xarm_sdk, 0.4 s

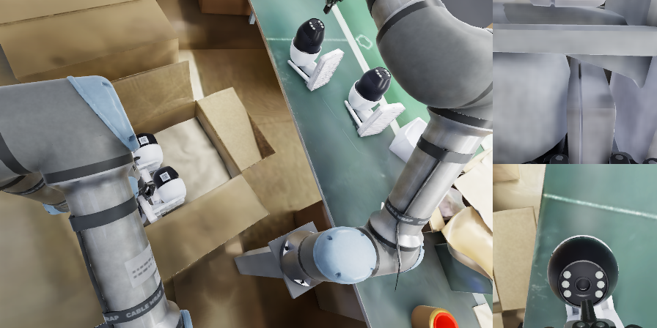R 665 -626 235, 0 0 -100, 2 -100 0, 0. L 399 100 -309, -36 -7 -93, 16 -99 1, 25. Camera 123 54 727, 25 -36 -90, -41 -88 24
right.set_servo_cartesian([665.0, -625.5, 234.8, -179.8, 0.0, 1.4])
right.set_gripper_position(0)
left.set_servo_cartesian([398.9, 99.6, -308.8, 179.1, 21.2, 8.7])
left.set_gripper_position(244)

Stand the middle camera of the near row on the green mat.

right.set_servo_cartesian([665.1, -625.6, 234.9, -179.8, 0.0, 1.4])
left.set_servo_cartesian([402.1, 99.6, -303.7, 179.0, 21.6, 8.7])
left.set_gripper_position(2)
